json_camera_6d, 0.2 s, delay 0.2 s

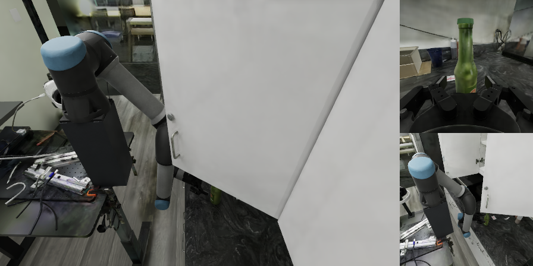R 60 289 1097, 91 40 -10, -34 60 -72, 85. Camera 1037, 0 -77 -64
{"arm": {"position": [0.060, 0.289, 1.097], "rotation": [0.230, -0.693, -0.683, -0.343, 0.599, -0.724], "gripper": 0.085}}

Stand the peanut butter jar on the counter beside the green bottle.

{"arm": {"position": [0.048, 0.268, 1.086], "rotation": [0.228, -0.692, -0.684, -0.347, 0.599, -0.722], "gripper": 0.085}}
